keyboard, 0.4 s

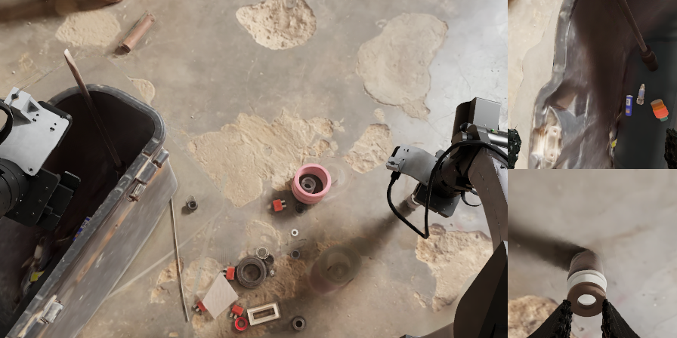R 321 817 220, 0 100 2, 50 -1 86, 22. L -287 540 182, -18 85 49, 85 39 -36, 93. Camera 877, 0 95 32, 100 0 0

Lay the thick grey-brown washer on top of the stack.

R> a1 r1 x10
